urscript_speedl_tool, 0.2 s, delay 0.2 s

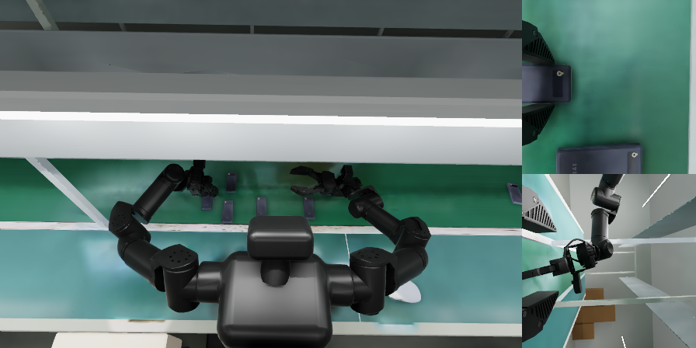R 138 987 635, -99 -12 1, 1 0 100, 72. L -236 1203 690, 0 98 21, 100 0 0, 50. Camera 1219, 1 83 56, 100 -1 0

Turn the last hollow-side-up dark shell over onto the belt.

speedl(in_tool([0.000, 0.000, 0.000, 0.00, 0.00, 0.00]), a=5) # right
rq_move(85) # right
speedl(in_tool([0.007, -0.002, -0.042, 0.01, -0.01, -0.01]), a=5) # left
rq_move(85) # left
